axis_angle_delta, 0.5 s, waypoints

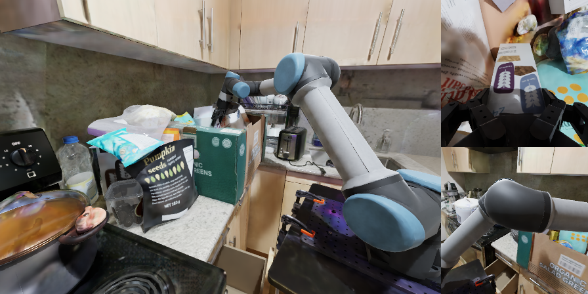R 811 -324 684, 34 4 -94, -12 99 0, 79. Camera 220 575 885, 50 -81 -31, -85 -53 1

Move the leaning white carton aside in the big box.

position: 0.3 -0.1 -2.6; rotation: 0.03 0.98 -0.18 0.3; gripper: 5.1
